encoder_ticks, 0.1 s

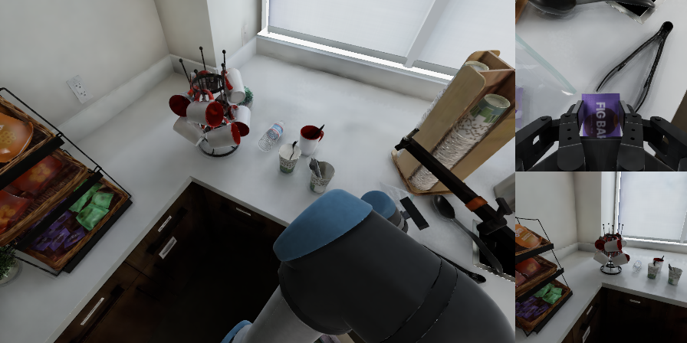R joints -255 -66 124 -178 -115 26, 175 -553 67, -29 -55 -79, -93 35 11, 40. Camera 147 4 817, 52 -30 -80, -49 -87 0
-859,1293,3459,25,741,2344,40

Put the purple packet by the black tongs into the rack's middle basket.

-842,1281,3470,18,756,2329,40
